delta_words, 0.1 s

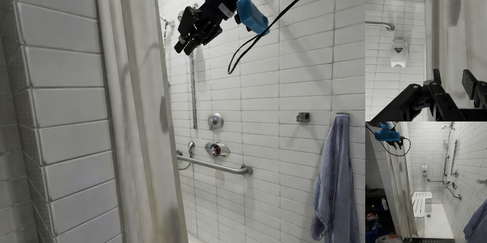R 12 -126 495, -65 56 51, -61 0 -79, 35. Camera 895, -1 12 99, 100 7 0

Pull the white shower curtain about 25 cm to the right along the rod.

R left 6 away 12 ccw 1 open 1
